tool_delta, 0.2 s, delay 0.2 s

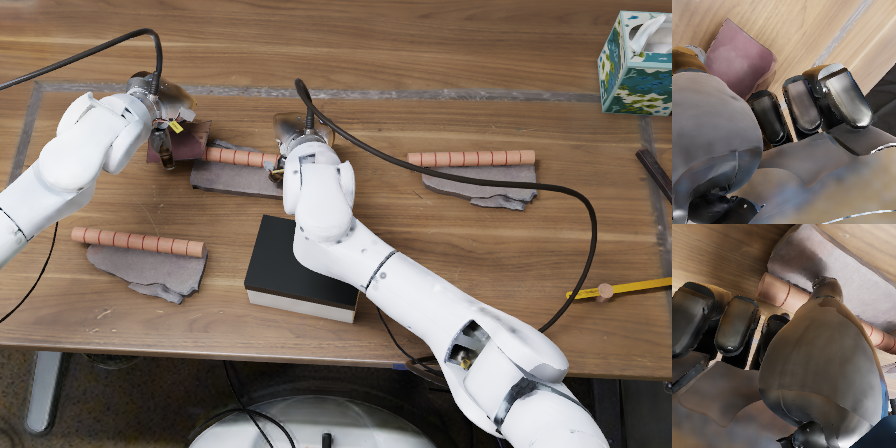R -88 1080 648, -20 98 4, -21 -1 -98, 45, tips -24 -139 242, -22 -193 243, -3 -143 149, 20 -139 146, 38 -145 136. L -259 1052 666, -19 98 2, 12 1 99, 73, tips -29 122 243, -30 209 243, -4 148 149, 15 150 144, 34 154 132. Camera 1114, 0 90 44, 100 0 0

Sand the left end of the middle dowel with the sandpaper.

R499501499501500500464t505487496i503514497 L496501508500500500487t500500500i500499500m500500500
